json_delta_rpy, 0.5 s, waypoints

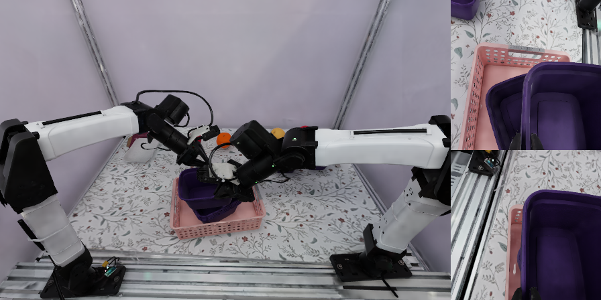R 124 22 201, 6 70 -71, 98 10 18, 5. L 244 54 204, -9 -71 -70, -97 -8 21, 7. Camera -225 11 638, 78 -3 -63, -5 -100 -2

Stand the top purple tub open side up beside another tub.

{"right": {"position": {"x": -2.0, "y": 0.1, "z": -2.0}, "rotation": {"roll": 0.1, "pitch": 0.2, "yaw": 0.5}, "grip": 0.00}, "left": {"position": {"x": 0.1, "y": 2.0, "z": 12.0}, "rotation": {"roll": -0.3, "pitch": 0.1, "yaw": -0.2}, "grip": 0.31}}
